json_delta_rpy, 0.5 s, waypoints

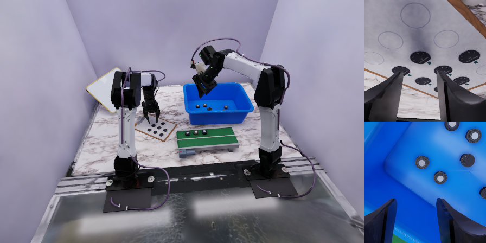R 394 -68 184, 40 31 -86, 61 -79 0, 46. L 354 219 39, -2 1 -100, 19 -98 -1, 40. Camera -386 112 710, 73 -6 -68, -8 -100 0

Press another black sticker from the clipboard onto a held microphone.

{"right": {"position": {"x": 110.2, "y": 7.0, "z": -119.6}, "rotation": {"roll": 2.5, "pitch": -2.5, "yaw": -6.7}}, "left": {"position": {"x": 0.4, "y": -0.1, "z": -0.1}}}
